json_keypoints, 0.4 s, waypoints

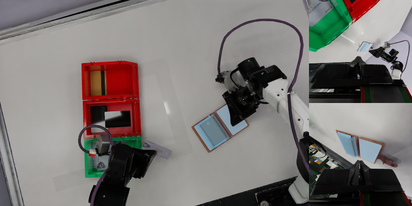R 283 -199 46, -22 44 -87, 23 -85 -48, 0. L 260 85 139, 36 -43 -83, 69 -48 54, 1. Camera 294 66 1162, 10 -3 -99, -27 -96 0
{"right": {"points": [309.5, -251.7, 151.1, 281.2, -190.7, 51.2, 285.7, -207.6, 41.6]}, "left": {"points": [217.5, 136.3, 238.8, 267.4, 79.8, 144.9, 253.2, 89.6, 133.6]}}

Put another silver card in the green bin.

{"right": {"points": [316.9, -253.5, 148.4, 297.0, -198.4, 43.2, 302.5, -215.7, 35.0]}, "left": {"points": [225.8, 176.3, 262.6, 284.5, 139.1, 164.3, 268.5, 145.8, 154.2]}}
